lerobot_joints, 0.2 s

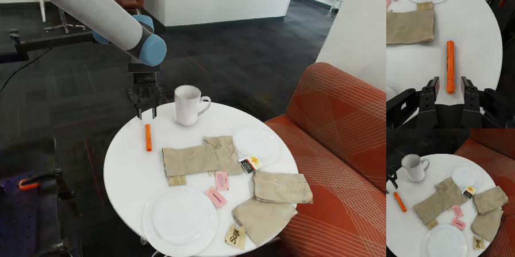R joints -158 -55 98 -112 -116 132, 492 227 66, -14 -53 -83, -97 26 0, 35. Camera 329 -390 577, 36 65 -67, 90 -42 8
{"j1.pos": -157.9, "j2.pos": -54.9, "j3.pos": 98.1, "j4.pos": -111.5, "j5.pos": -116.2, "j6.pos": 132.1, "grip.pos": 41}

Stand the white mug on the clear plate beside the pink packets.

{"j1.pos": -160.9, "j2.pos": -60.3, "j3.pos": 93.3, "j4.pos": -106.8, "j5.pos": -109.2, "j6.pos": 137.1, "grip.pos": 41}
